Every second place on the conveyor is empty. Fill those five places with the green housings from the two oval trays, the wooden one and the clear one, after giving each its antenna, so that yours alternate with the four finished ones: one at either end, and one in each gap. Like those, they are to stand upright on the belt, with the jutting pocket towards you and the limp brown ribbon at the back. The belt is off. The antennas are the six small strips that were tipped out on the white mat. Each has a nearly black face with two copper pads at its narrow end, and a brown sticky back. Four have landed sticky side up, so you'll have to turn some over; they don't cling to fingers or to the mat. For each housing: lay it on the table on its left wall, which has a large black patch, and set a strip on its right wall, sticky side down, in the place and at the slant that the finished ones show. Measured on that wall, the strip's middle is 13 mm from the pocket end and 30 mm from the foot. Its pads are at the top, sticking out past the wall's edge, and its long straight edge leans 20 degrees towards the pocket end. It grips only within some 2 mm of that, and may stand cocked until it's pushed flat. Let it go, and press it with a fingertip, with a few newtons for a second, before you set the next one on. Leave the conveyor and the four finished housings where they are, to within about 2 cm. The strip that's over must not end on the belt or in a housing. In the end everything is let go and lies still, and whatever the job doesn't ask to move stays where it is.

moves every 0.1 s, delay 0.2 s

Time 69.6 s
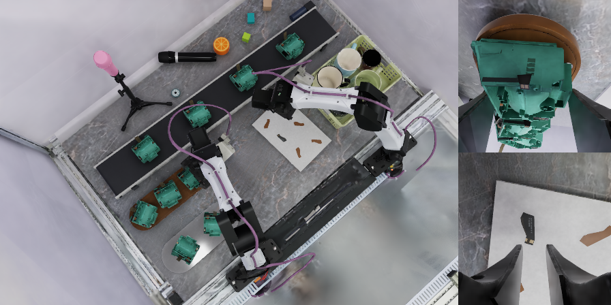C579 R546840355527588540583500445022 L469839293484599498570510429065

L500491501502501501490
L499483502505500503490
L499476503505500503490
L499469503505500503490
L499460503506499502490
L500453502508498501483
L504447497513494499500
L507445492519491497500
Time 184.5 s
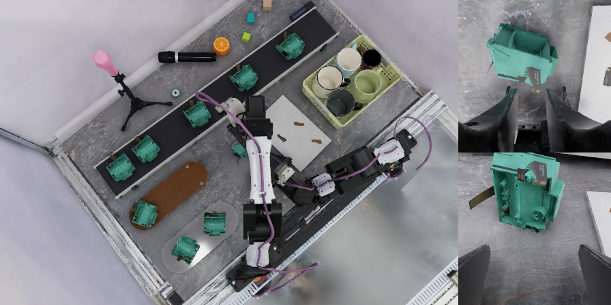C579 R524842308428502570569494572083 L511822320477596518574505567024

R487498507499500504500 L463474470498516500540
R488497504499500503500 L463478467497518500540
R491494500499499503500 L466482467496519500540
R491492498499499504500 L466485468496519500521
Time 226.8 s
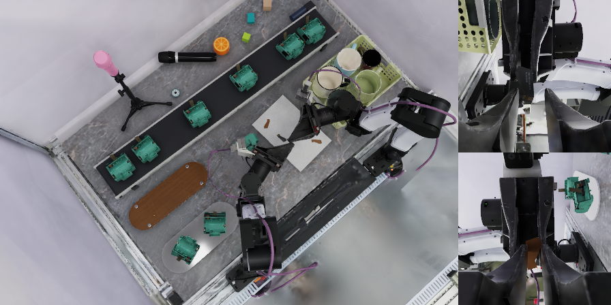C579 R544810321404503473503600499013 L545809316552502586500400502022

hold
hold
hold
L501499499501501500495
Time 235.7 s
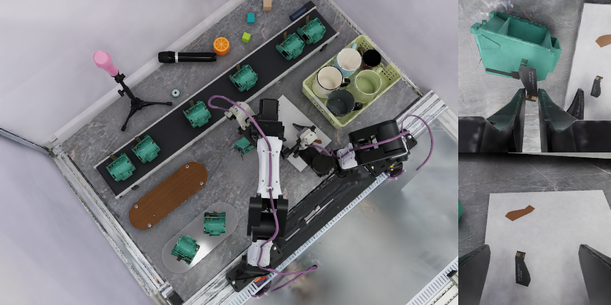C579 R544840334435512575575497566083 L519830322473594520567504574010

L501495500
L501495500
L501496500
L500497500
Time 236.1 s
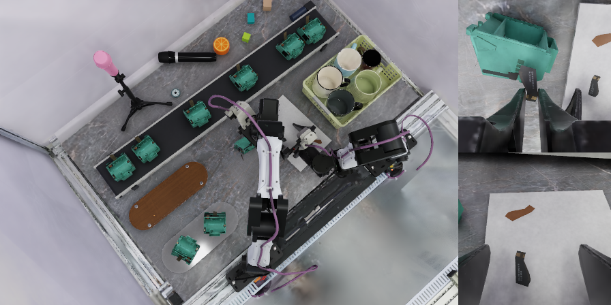C579 R544840334435512575575497566083 L519830323474594521567503574010

hold
hold
hold
hold
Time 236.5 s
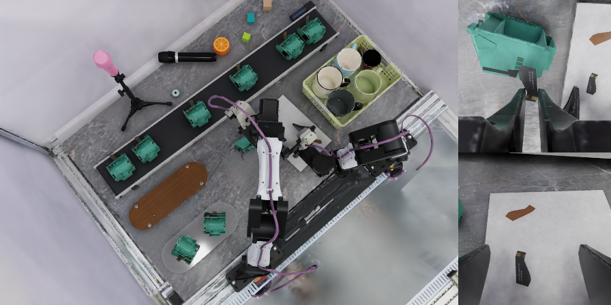C579 R544840334435512575575497566083 L519829323474594522567502574010

L500503499
L499505499
L499506499
L499506500
L499505501
L499505502
L499504503
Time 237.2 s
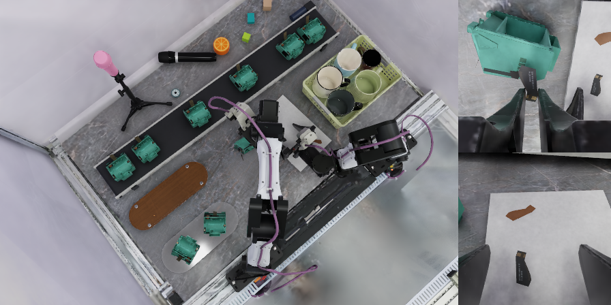C579 R544840334434512575575497566083 L519831322474594521567503574010

L499506504
L499506503
L499506503
L499506503
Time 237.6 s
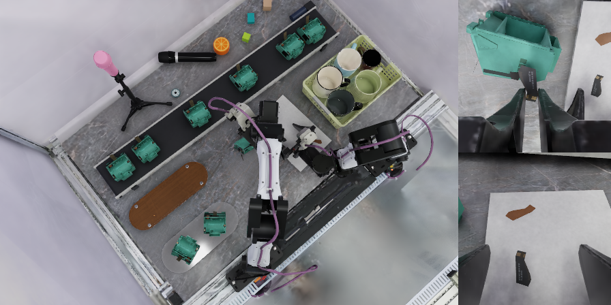C579 R544840334434512575575496566083 L519831322474594521567502574010

L499505503
L499505503
L499505503
L499505503
L499505502
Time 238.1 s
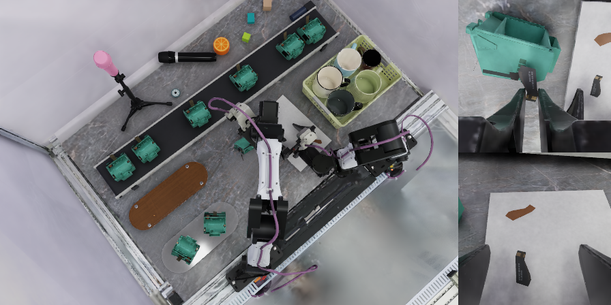C579 R544840334434512575575496566083 L519831322474594522568502574010

L499505501
L499505498
L499505498
L499505498
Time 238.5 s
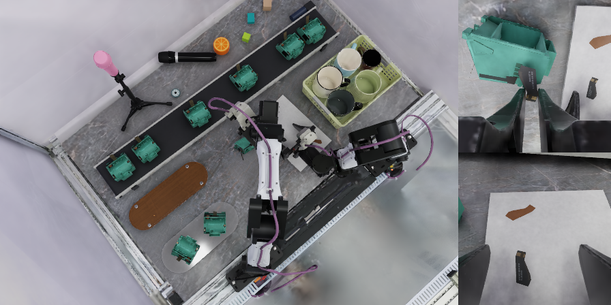C579 R544840334434512575575496566083 L519831323474594524567500574010

L499505498
L499504498
L500504498
L500504498
L500504498
L500503498
L500503498
L500503498
L500503498
L500503498
L500503498
L500503498
L500503498
L500505497497500500500
L500507496496500500500
L501509494495500500500
L501511494494500499500
L501507494496500499500
L501507494496500499500
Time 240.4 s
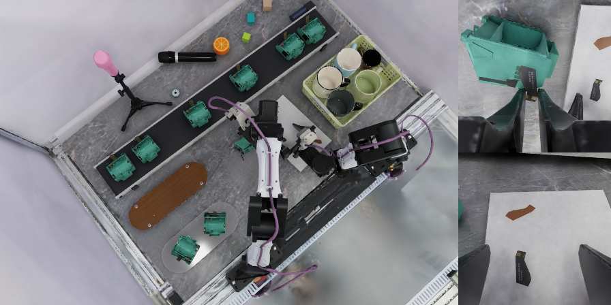C579 R544840334434512575575496566083 L519833323474594521568502574010

L501507494496500499500
L501507494496500499500
L501507494496500499500
L501507494496500499500
L501507494496500499500
L501507494496500499500
L501507494496500499500
L501507494496500499500
L501505496497500500500
L500503497499500500500
L500500498500500500500
L500499499501500500500
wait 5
L500499499501500500514
L500499499501500500514
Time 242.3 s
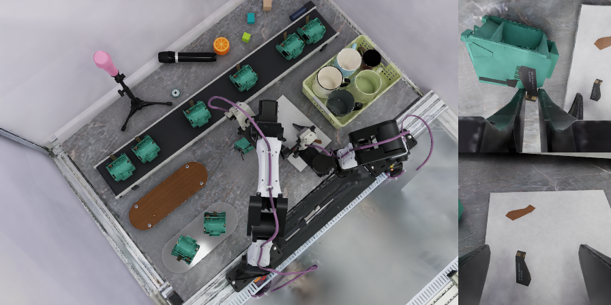C579 R544840334434512575575496566083 L519833323474594521568502574010

L500499499501500500512
L497499496
L497499496
L497499496
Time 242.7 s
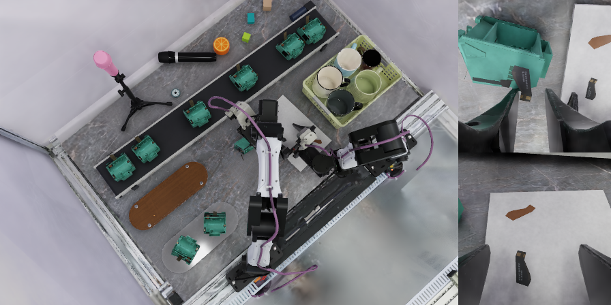C579 R544840334434512575575496566083 L520833324476594523568500573023

L497499496
L497492496502499502500
L497485497504499502500
L497478498505499501500
L497471498507499501500
L497466499508499501500
L497462499509499501500
L496464506506499501500
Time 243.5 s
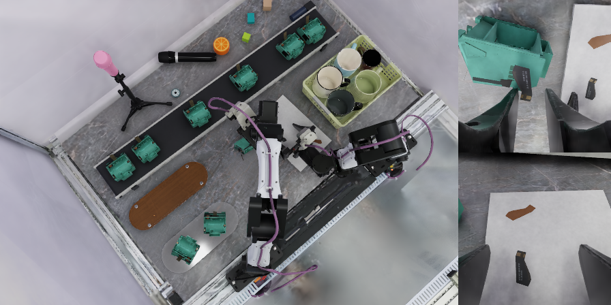C579 R544840334434512575575496566083 L520832323476594523568499573023

L496469510503499502500
L495474512501499502500
L496482512500500502500
L496492505498500501500
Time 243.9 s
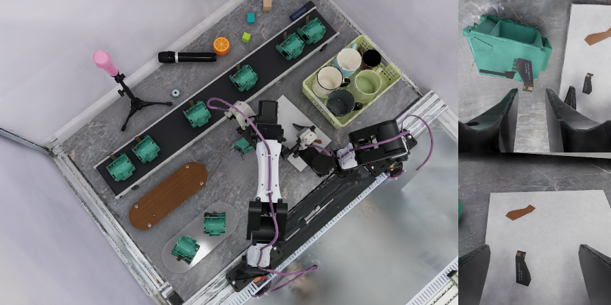C579 R544840334434512575575496566083 L519828324475594526568498574023

L496495503497500501500
L496493505498500501500
L498489508
L499487506
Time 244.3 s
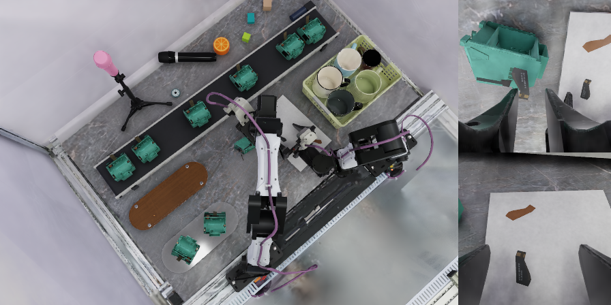C579 R544840334434512575575496566083 L519829326475594521567501574023

L499485504
L499483504
L499483504
L499483504
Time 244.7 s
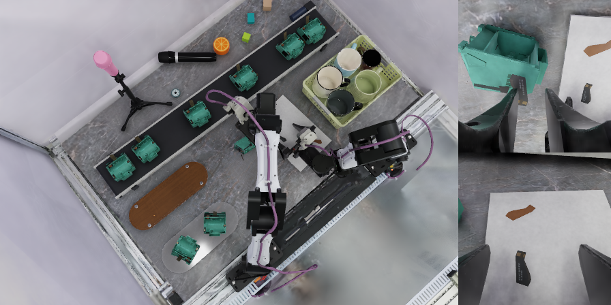C579 R544840334434512575575496566083 L518831326475595520567503574023

L499483504503500501500
L500484504503500501500
L499488503
L500492500
L500495499
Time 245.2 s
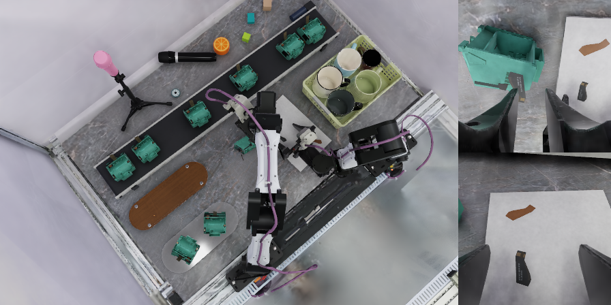C579 R544840334434512575575496566083 L518828328475594521567502574023

L500495500
L500496501
L501496501
L501496501
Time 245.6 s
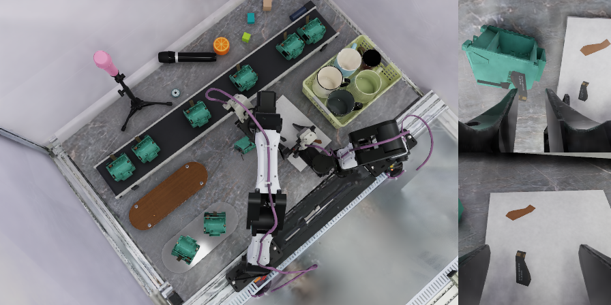C579 R544840334434512575575496566083 L518828327474594520567503574023

L501496501
L501496501
L501497501
L501498501
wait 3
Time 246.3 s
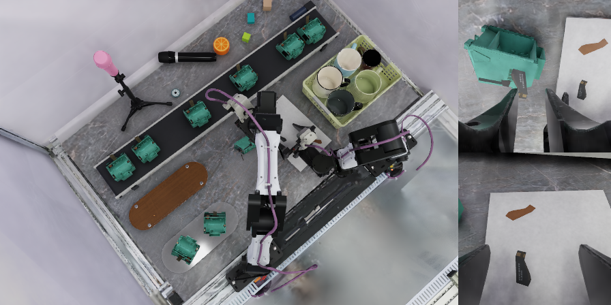C579 R544840334434512575575496566083 L518826327474594522567502574023

L500506501
L500510502
L500514502
L500518501
L500520499
L500519500
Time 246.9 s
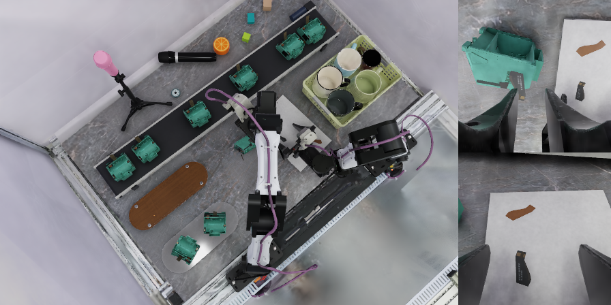C579 R544840334434512575575496566083 L518827328474594522567501574023

L501517500498500500500
L501516499
L501517498496500500500
L501520496495500499500
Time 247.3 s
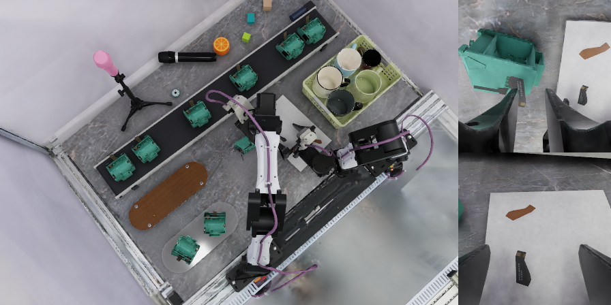C579 R544840334434512575575496566083 L518830328474594522567501574023

L501521495494500499500
L501523494493500499500
L502523494493500499500
L502523494493500499500
L502523494493500499500
L502522494493500499500
L502522494493500499500
L502520494494500499500
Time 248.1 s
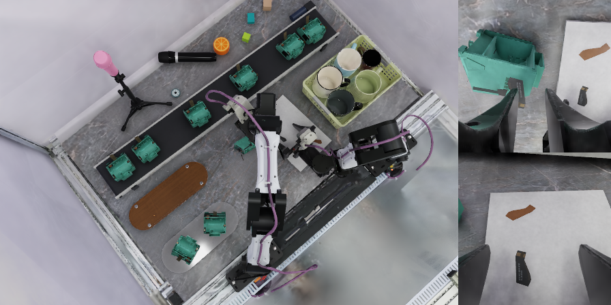C579 R544840334434512575575496566083 L518830328474594522567501574023

L502514495496500499500
L501514495496500499500
L501513495496500499500
L501513495496500499500
L502513495496500499500
L502513495496500499500
L502513495496500499500
L502513495496500499500
L502513495496500499500
L502513495496500499500
L502513495496500499500
L501513495496500499500
L501513495496500499500
L501513495496500499500
L502513495496500499500
L502513495496500499500
L502513495496500499500
L502513495496500499500
L502513495496500499500
L501509496497500499500
L501505498499500500500
L501502499500500500500
L501498501502500500500
L500493501
L500488501
L500484501
L500479501
R497497492500498500500 L500469501
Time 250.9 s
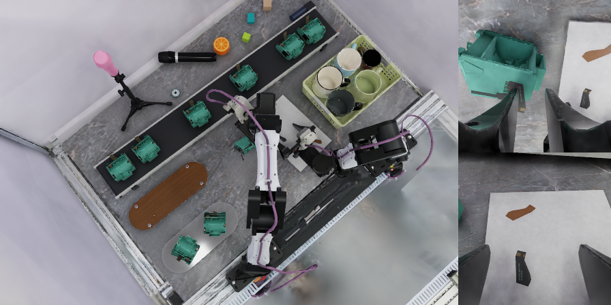C579 R544840334434512575575496566083 L518832328474594521567503574023

R493494483499496500500 L500460502
R488489471499494500500 L493457491501499498500
R483486463499492500500 L486460478498498497500
R484488470499495500500 L487469474497498497500
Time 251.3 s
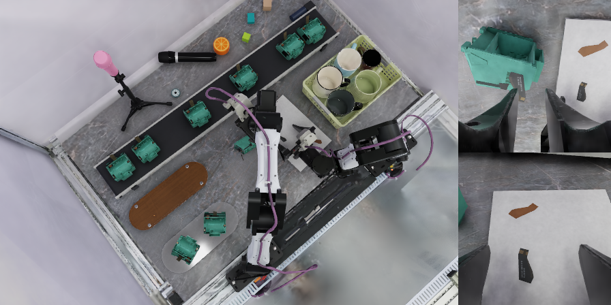C579 R544840331433513573573496568083 L518826328474594521567502574023

R484492473500496499500 L482470467498498496500
R484494474500496498500 L480471464500499495500
R480493469500495498500 L478474457500499494500
R485494476500496499500 L484477467501500495500
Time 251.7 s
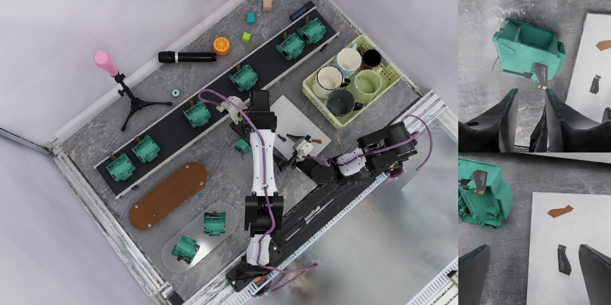C579 R538836321427513567567497574083 L513823322475596514565506576023

R482500486499497499500 L484482468501500495540
R479507497500497499500 L485486468501501495540
R472511499499496499500 L482490460499500495540
R476513499500496499500 L484487471502500496522
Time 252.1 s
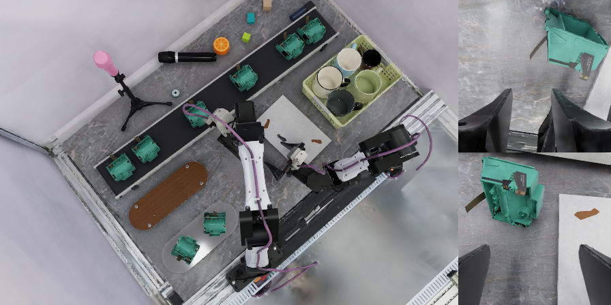C579 R533834314423513563563497578083 L507821311478597510563506578047

R480517505500498498500 L483486473503500496517
R484516507 L484488471503501496507
R481515509 L481492464501500495500
R484512507 L484491473502500496500
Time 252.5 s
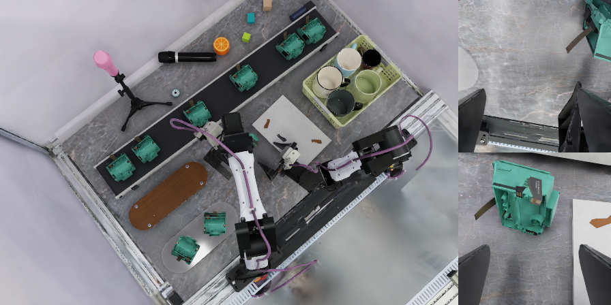C579 R528836314422514561561497579083 L501821301482598504561508579082

R489510505 L484491475503501496500
R493506501 L485493473502501496500
R494504500 L482496464501501495500
R494504500 L485493473503500497500
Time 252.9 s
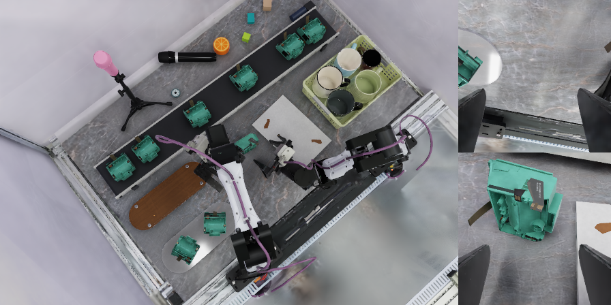C579 R525838317422515561562497579083 L495822291486599500559508580082

R495505500 L485493473503501497500
R496504500 L485495473503502497500
R497503500 L481498467501501496500
L484496474502501497500
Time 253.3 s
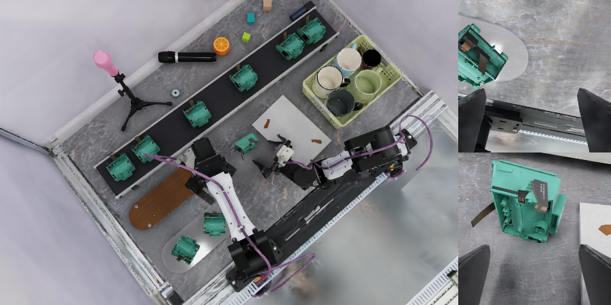C579 R524839316422515561561497579083 L489824281490599496557509582082

L484496475502502498500
L485497473502502497500
L481499466501501496500
L484497473502501498500
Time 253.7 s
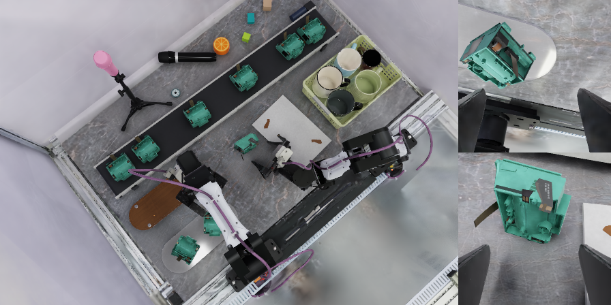C579 R523839316421514560561498580083 L483826271494600493555510583082

L484498474502502498500
L484499473502503498500
L480501467501501498500
L483499474
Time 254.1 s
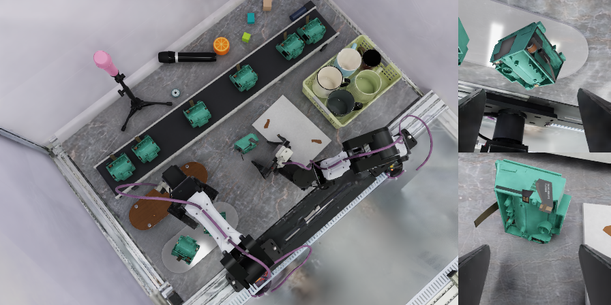C579 R523839316421514560561498580083 L478828262499599489554510584082

L483501474501502499500
L482502473500503498500
L480505469499502498500
L482505471498501498500
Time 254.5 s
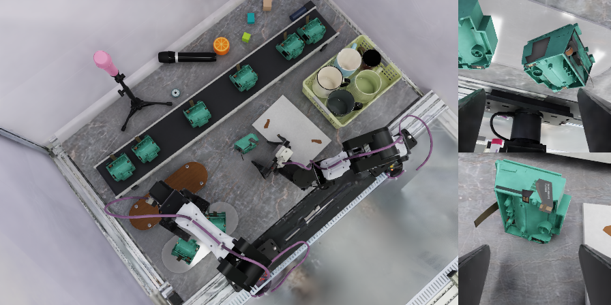C579 R523839316421514560561498580083 L472829253502599488552509585082

L485505477498502498500
L488503481498503499500
L488502483499503499500
L488501484
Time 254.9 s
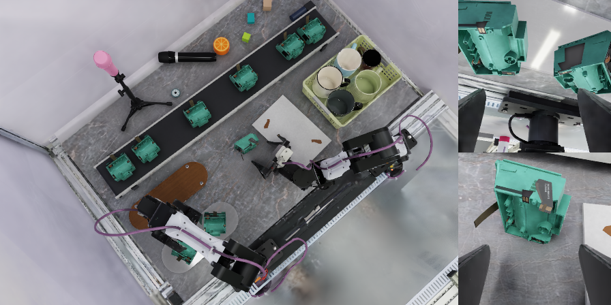C579 R523839316421514560561498580083 L467831244506599486551509586082

L489500487499502501500
L490499490
L490499491499501501500
L490498491
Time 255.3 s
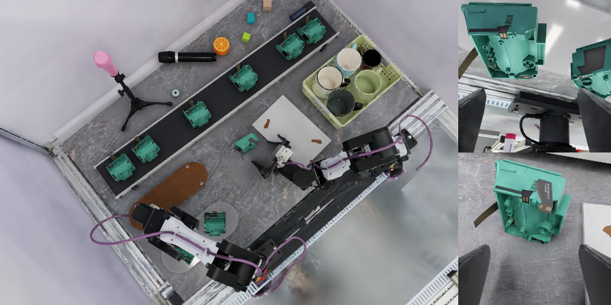C579 R523839316421514560561498580083 L465833240508599485551509585082

L490498491
L490496493
L491495496
L492495498
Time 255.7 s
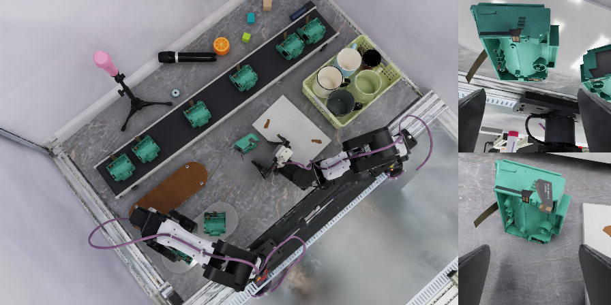C579 R523839316421514560561498580083 L464834237510598483551509585082

L493495500
L493495500
L494495500
L495496500
